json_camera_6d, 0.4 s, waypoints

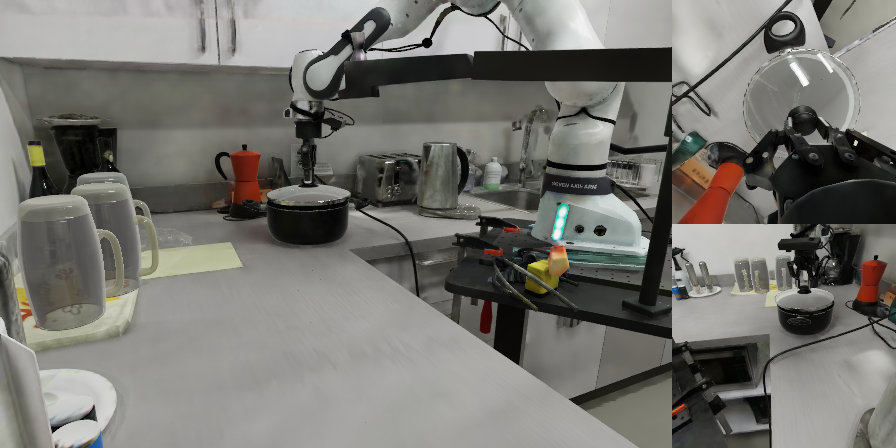R -77 -131 1262, 1 97 25, -11 25 -96, 46. Camera 373, 0 -97 -26
{"arm": {"position": [-0.077, -0.131, 1.262], "rotation": [0.994, 0.016, -0.109, -0.110, 0.248, -0.963], "gripper": 0.046}}

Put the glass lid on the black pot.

{"arm": {"position": [-0.079, -0.122, 1.266], "rotation": [0.992, -0.030, -0.121, -0.111, 0.225, -0.968], "gripper": 0.005}}
